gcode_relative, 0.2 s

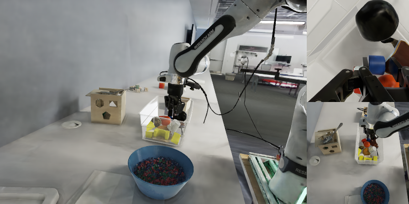R 468 -203 44, 0 -1 -100, -72 70 -1, 38. Camera 355 626 359, 24 -93 -29, -96 -27 8

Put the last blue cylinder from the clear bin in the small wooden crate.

G91 G1 X-0.4 Y0.5 Z-0.1 A-0.1 B0.0 C-0.3 S38.1
